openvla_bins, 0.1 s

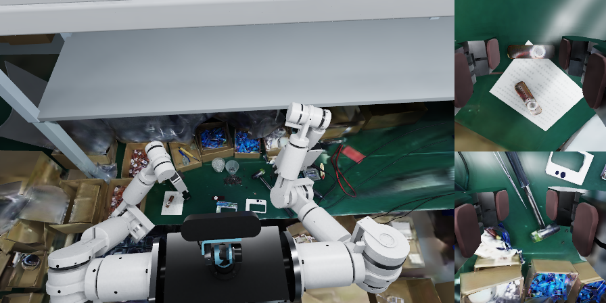R 246 136 1244, -16 54 83, -97 5 -22, 57. L -224 200 1347, 8 47 88, 59 69 -42, 85. Camera 1277, -2 -52 -86

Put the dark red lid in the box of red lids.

128 128 128 128 128 128 144 128 128 128 128 128 128 212
